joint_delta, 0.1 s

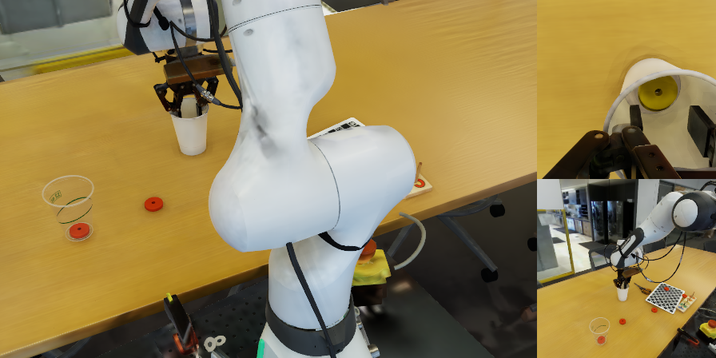R joints -3 33 -6 -106 4 140 -3, 639 -92 83, 0 0 -100, 14 99 0, 42. Camera -465 319 832, 69 -38 -62, -49 -87 -1

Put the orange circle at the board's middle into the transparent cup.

R500496500497500497499501
